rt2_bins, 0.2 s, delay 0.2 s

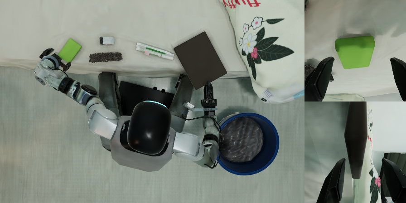R 226 -204 471, 95 29 -5, 5 1 100, 51. L 185 412 494, 39 -4 -92, 40 91 13, 78. Camera 145 3 1895, -3 0 -100, 25 -97 -1

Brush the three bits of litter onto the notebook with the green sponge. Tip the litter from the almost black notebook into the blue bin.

0 134 130 128 128 128 128 95 130 126 124 125 128 129 0
